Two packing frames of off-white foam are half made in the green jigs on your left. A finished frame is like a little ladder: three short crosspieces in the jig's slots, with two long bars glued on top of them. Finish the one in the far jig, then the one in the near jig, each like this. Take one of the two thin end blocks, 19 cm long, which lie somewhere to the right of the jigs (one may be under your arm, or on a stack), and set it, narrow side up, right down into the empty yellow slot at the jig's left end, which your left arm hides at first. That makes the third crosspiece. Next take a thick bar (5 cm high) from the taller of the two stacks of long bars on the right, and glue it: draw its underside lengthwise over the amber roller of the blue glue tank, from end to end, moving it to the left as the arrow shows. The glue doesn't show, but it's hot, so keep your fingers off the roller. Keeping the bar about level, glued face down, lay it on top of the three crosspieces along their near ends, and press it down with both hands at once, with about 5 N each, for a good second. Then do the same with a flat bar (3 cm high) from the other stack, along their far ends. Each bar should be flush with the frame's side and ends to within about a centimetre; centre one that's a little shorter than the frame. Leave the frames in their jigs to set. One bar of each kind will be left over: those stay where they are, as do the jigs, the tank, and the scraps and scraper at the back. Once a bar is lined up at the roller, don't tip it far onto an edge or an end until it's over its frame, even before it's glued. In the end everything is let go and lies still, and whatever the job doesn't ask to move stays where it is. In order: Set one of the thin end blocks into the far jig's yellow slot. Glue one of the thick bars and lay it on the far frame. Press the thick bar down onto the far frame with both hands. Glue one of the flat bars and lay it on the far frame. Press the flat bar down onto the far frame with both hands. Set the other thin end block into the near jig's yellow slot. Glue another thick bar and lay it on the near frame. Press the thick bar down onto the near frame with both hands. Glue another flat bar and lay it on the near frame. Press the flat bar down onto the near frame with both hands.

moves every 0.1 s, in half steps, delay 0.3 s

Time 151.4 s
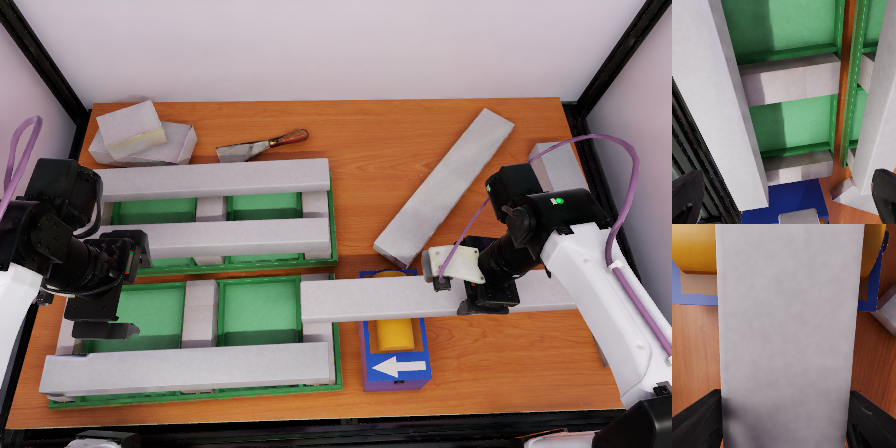C562 R547680314472596497495501600060 L433662305518598507505492600088

R432518525501516484500
R430518526501516488500
R426518524503514492500
R422518526502514498500
R416516527503512508500
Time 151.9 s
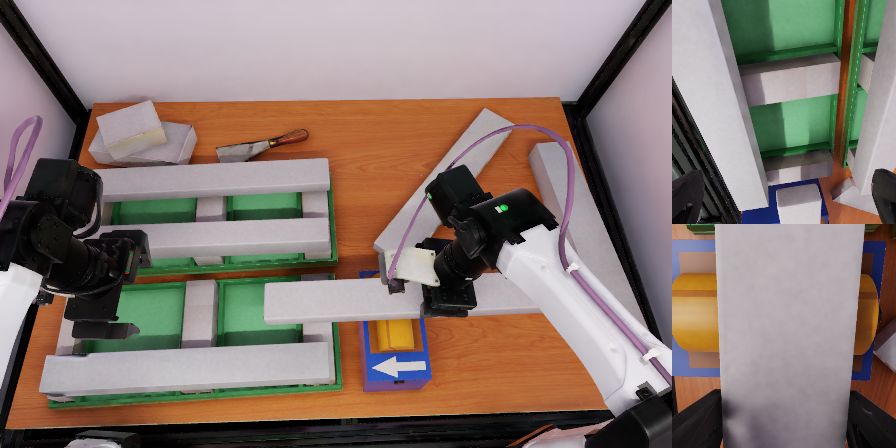C562 R533680313477597497497502600060 L433662305518598507505492600088

R411514529503510514500
R405512530504510522500
R397510532504508526500
R391510531504506526500
R385510531504506528500
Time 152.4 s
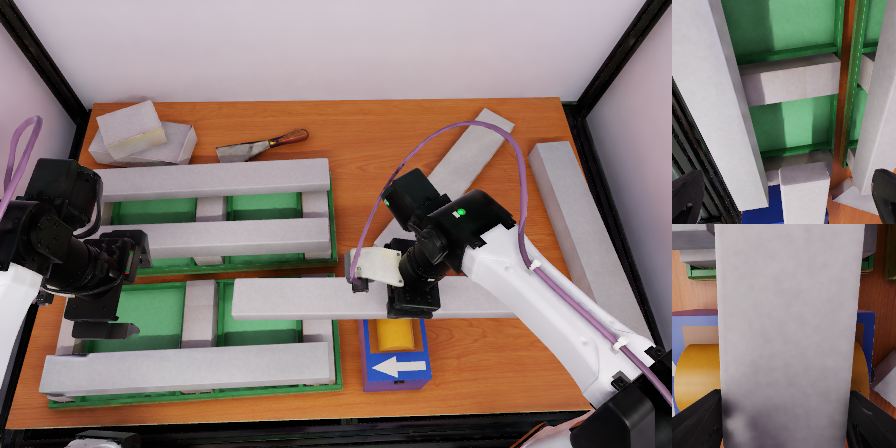C562 R521680313475597498500502600060 L433662305518598507505492600088

R381512531504504526500
R379514530504504526500
R375516530502502524500
R373510530504502526500 L502500500
R373504530504502526500 L519508512498500496500
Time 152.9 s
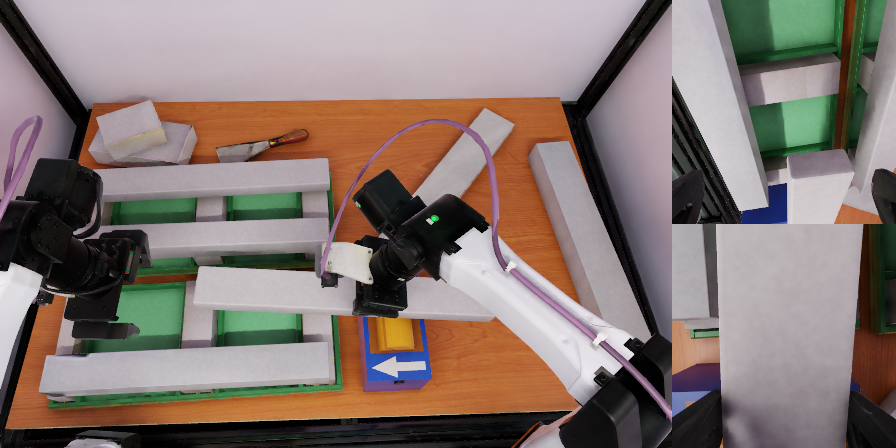C562 R508680314464593499502502600060 L433662305518598507505492600088

R375502528506504527500 L538516523495500494500
R375496528506504529500 L573532546489500489500
R373494528508504529500 L599546566483498485500
R373490528508502531500 L603556572483494483500
R374490526508502531500 L593558568487492483500
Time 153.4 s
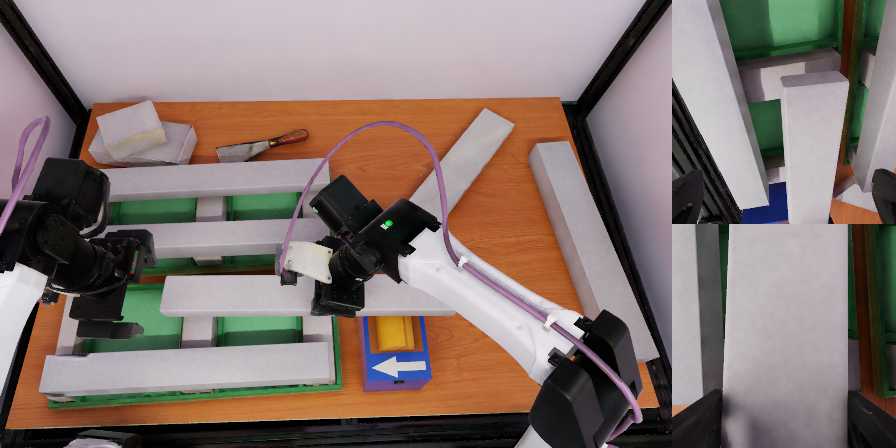C562 R492682315457590498502504600060 L435663305519598506507492599088

R392488523506502529500 L560562547495490486500
R410486523506502525500 L536566529499492488500
R432484523506502521500 L517572513499494492500
R444484522507502519500 L510574505496496494500
R450486518507500517500 L508550505498496496500
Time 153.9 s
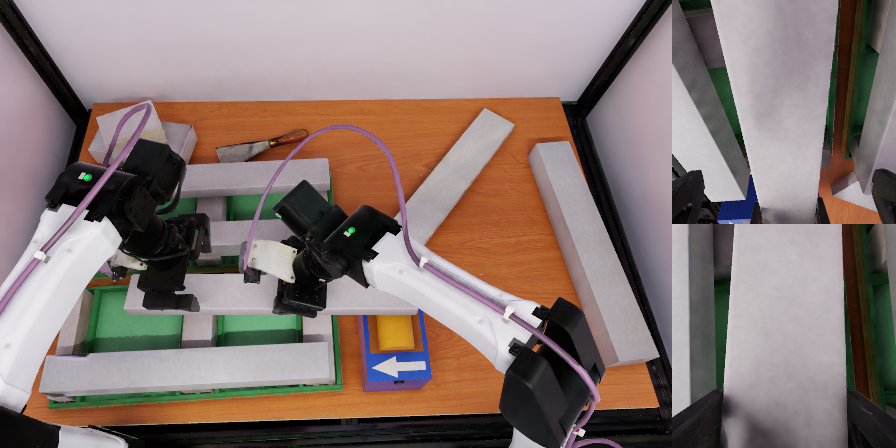C562 R478683316449586499503504600060 L450673316524597498507500600088

R453488516507500515500 L508532505
R455490516507500515500 L506518502
R455490516507500515500 L504516498
R459490515507498513500 L503516492494500498500
R469492514507498511500 L503516490494500498500
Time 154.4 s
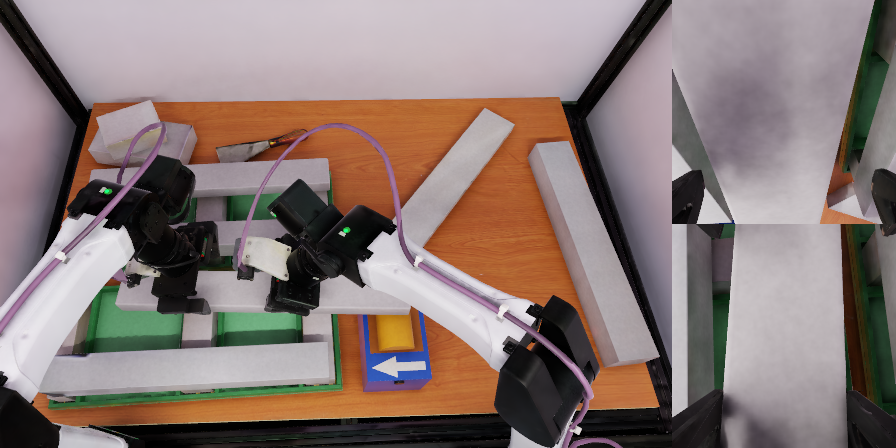C562 R475682316447585499504504600059 L451681317526597499505499600088

R479492512507498509500 L503514490494500498500
R489492509505498506500 L502510494
R496494506 L502504498
hold
R504500502
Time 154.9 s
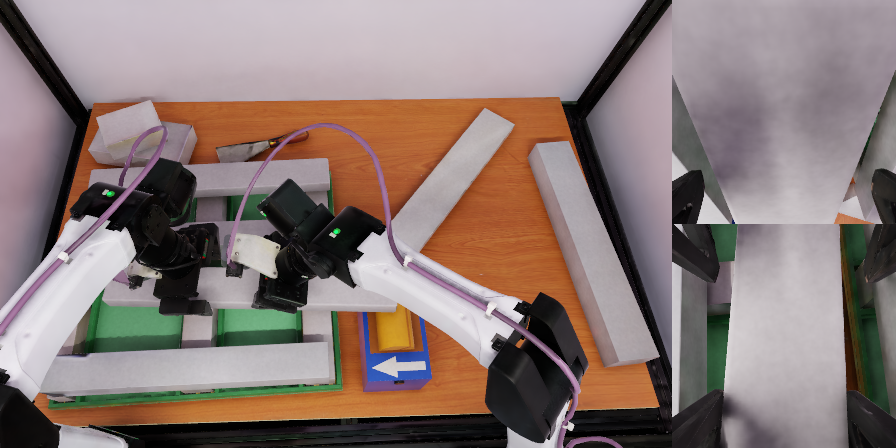C562 R470682318443582501504502600060 L452683317527596498505500600088

R504500500
R506502500
R506502500
R506502500
R504502498
R504502498
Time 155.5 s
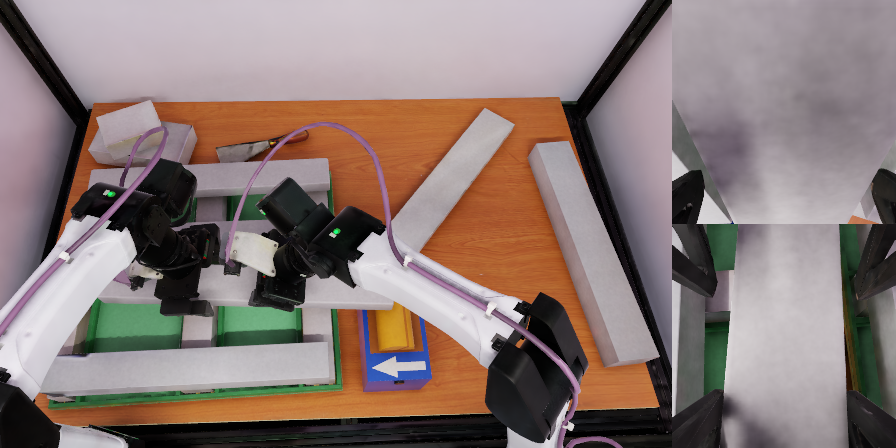C562 R469681318441581501504501600060 L452683317528596498505501600088

R504502498
R504502498
R504502498 L498500500500500500460
R504502498 L498500500500500500460
R504502498 L500500500500500500472
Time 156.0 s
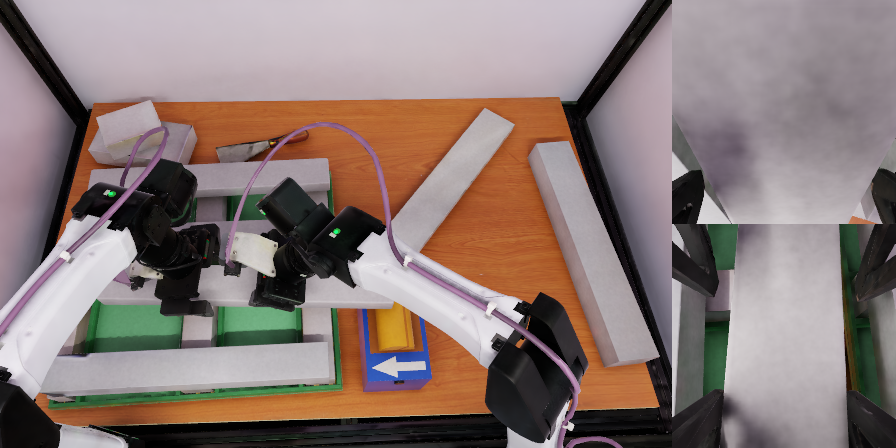C562 R469681318441581501503501600060 L452683317528596498505501600088

L500500498498500500490
R504502500 L500500498498500500490
R504502500 L498500500500500500491
hold
hold
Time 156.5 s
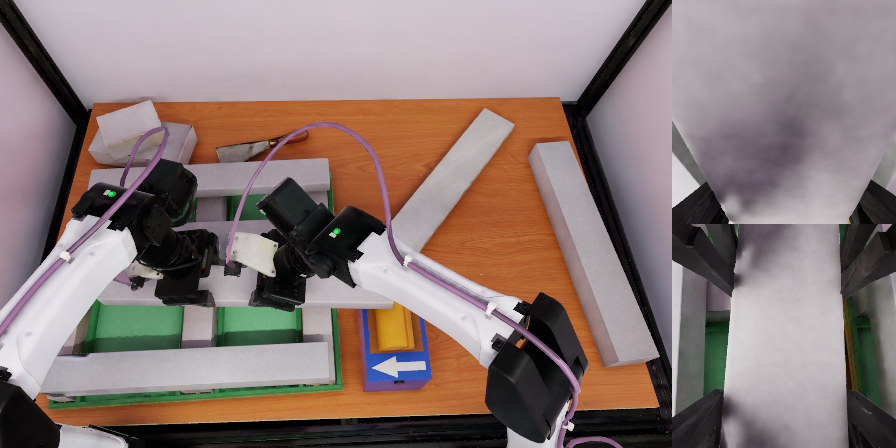C562 R469681318441581501503501600060 L452683317528596498505501600057

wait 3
R502500500500502498524
R502500498500502498524
R502500500500502500518
R500498504
R498496504
R496496502
R496484500
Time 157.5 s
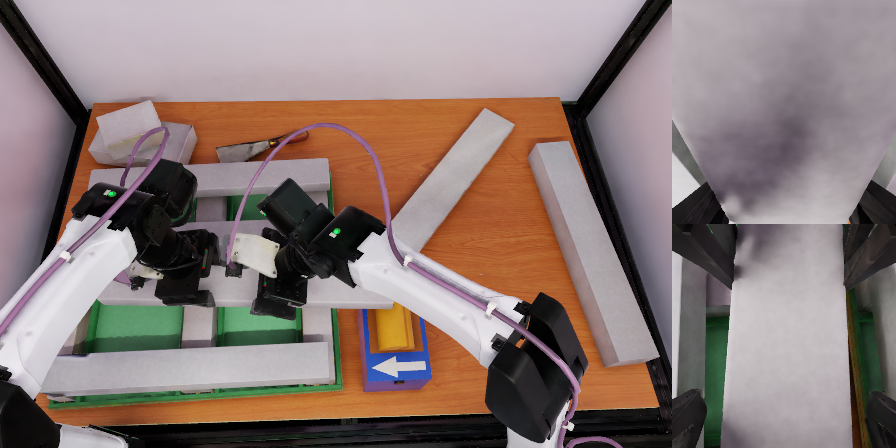C562 R470682318443582501503501600082 L452683317528596498505501600057

R498472502
R498444502
R498416502
R508418503500506496500 L482498501
R524440502497512486500 L462496499
R552486504492526469500 L417502503500496502490
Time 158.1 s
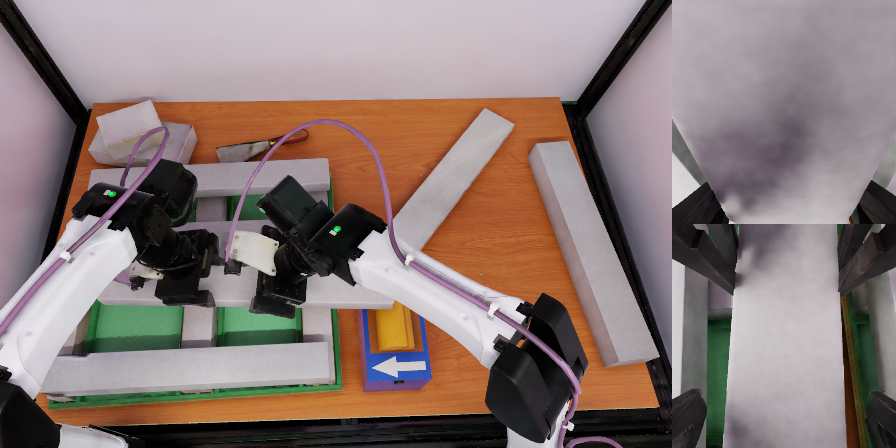C562 R469678318442581501504501600082 L452683317528596498505501600057

R573516510490538455500 L381508504500494504490
R587540517488548445500 L371528508500492504490
R597546522489554439500 L379548508500494506490
R593560522487554437500 L421564506
R589570519485550437500 L455572508502504506490
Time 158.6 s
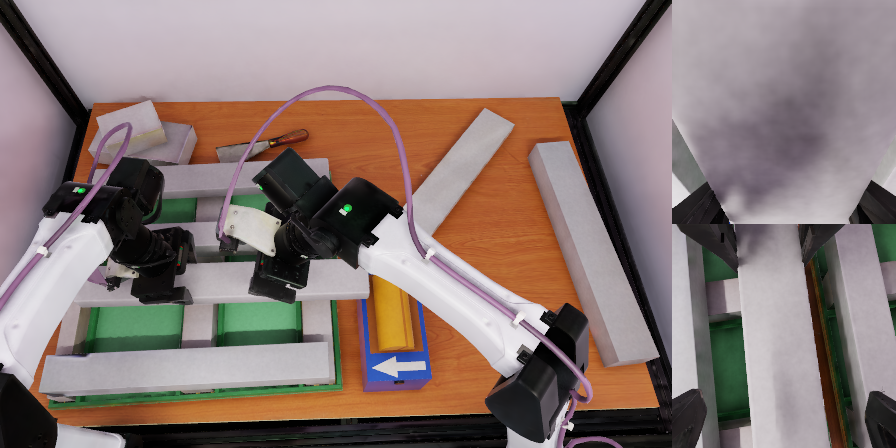C562 R474666321449586509515499599082 L440685318527596498498502600057

R567582511483536442500 L481564515506508504490
R550590504480522450500 L490550519510506505490
R534590499477512458500 L492534523512504505490
R526586496477506464500 L492526521510504505490
R520562496482504472500 L492520519508502505490
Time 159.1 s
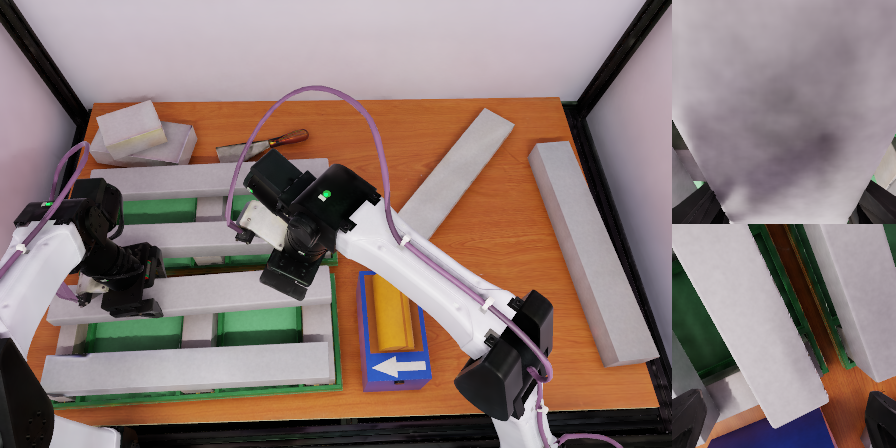C562 R485676325481598511539497592082 L428696316527596495494507600057

R519544493486502479500 L493520515506502504490
R519522491491502485500 L493516511506502502490
R515508493495502490500 L493510509
R514506495497502492500 L495508510
R512504497496502494500 L495506510
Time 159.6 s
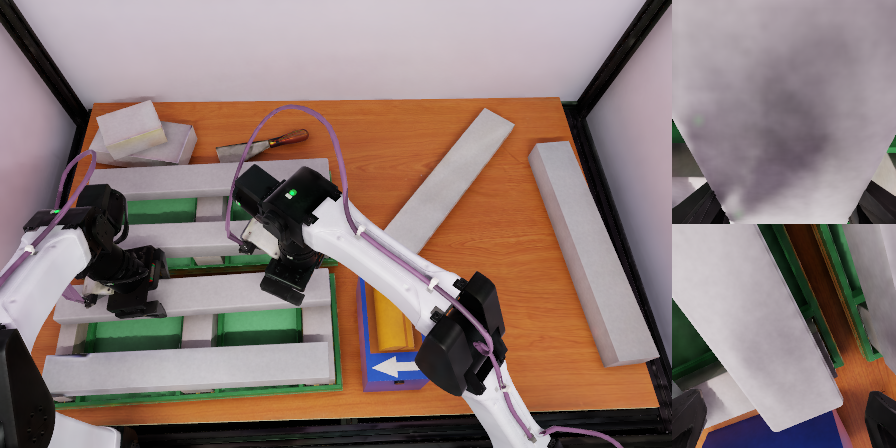C562 R486689325497600501542500591082 L427701318526597497495504600057

R512506497496500494500 L495506510
R512506497496500494500 L495506510
R510506497498500494500 L495506510
R508506499 L495506508
R506504500 L496506506
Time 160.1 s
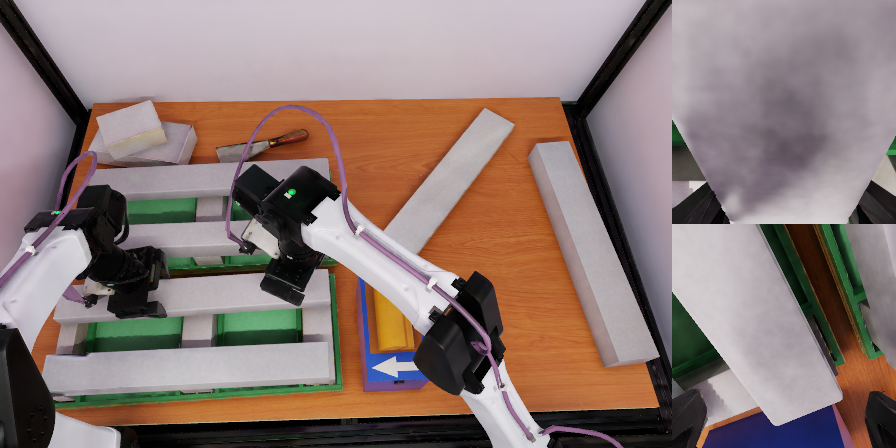C562 R487689325498600501542500591082 L427701318526597498495504600057

R504504500 L496504506
R502504500 L498504504
L498504504
L498504504
L500504504
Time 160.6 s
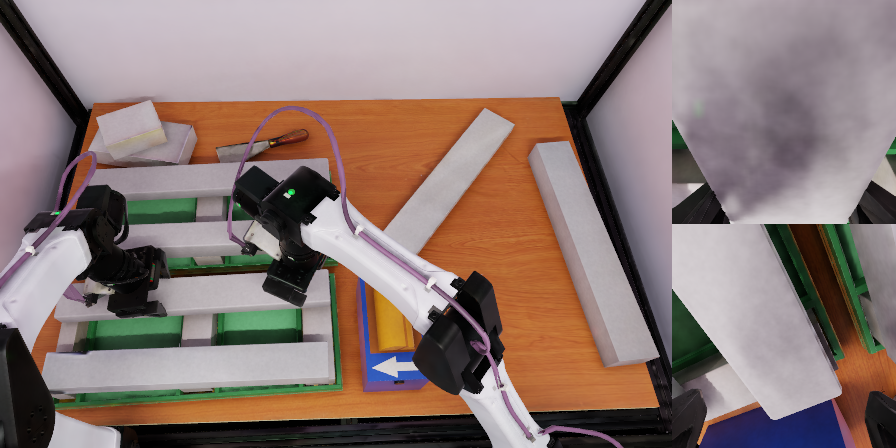C562 R488689325500600500542499591083 L427701318526596499496503600057

L500502504
L498502504
L498502504
L500502504
L500502504
L500502504
L500502504
L500502504
hold
L498502504
L498502504500500502528
L500502504500500502528
L500502502500500502522
L500492494
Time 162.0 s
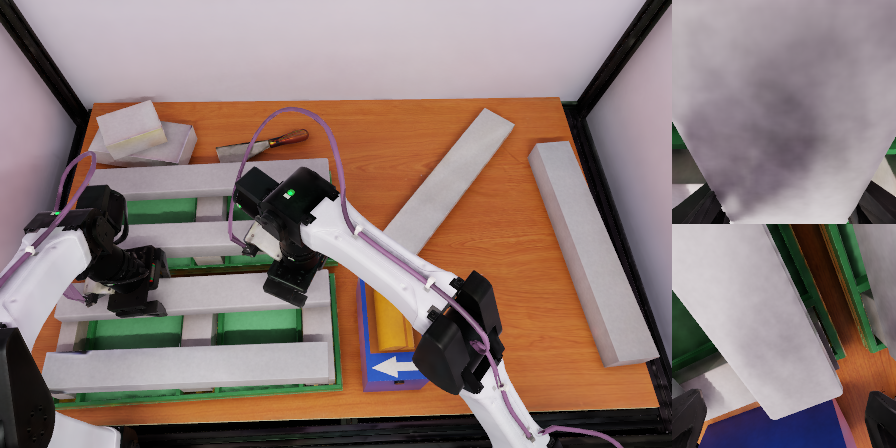C562 R488690324501600500542500591083 L427701318526596499496502600059

L503488490
L503488490
L503488490
L502472494506500500500
L502454500514500501500
L486440503518500501500
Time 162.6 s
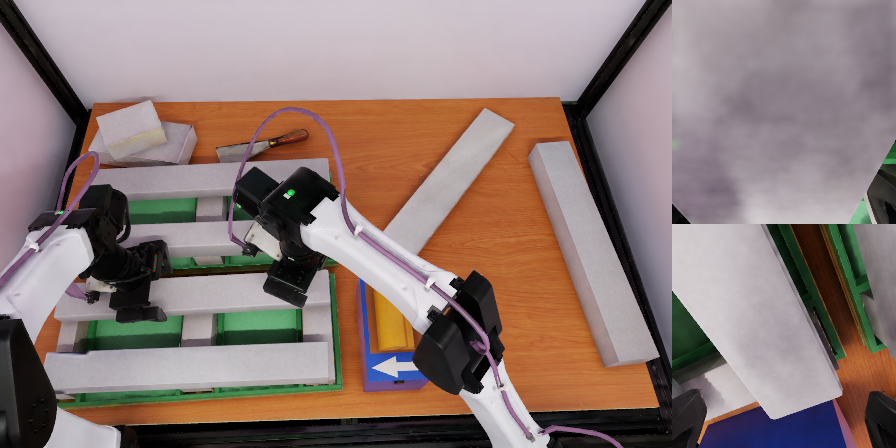C562 R488690324501600500542500591083 L427703320525597499496502600083

L470436502516500501500
L438448495502500500500
L408454493492500499500
L410464491486502499500
L427480486482506499500
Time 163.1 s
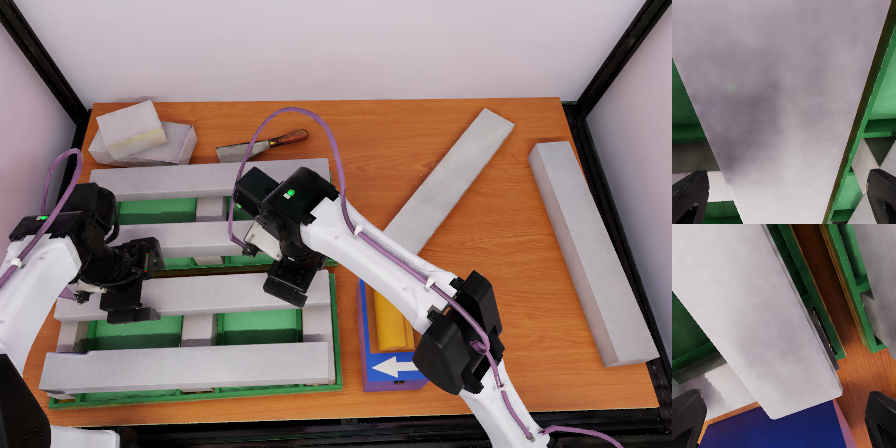C562 R488690324501600500542500591083 L425696319525597506496495600083

L465494483484510497500
L487498489490510497500
L496498496494508498500
L496498502
L496498506
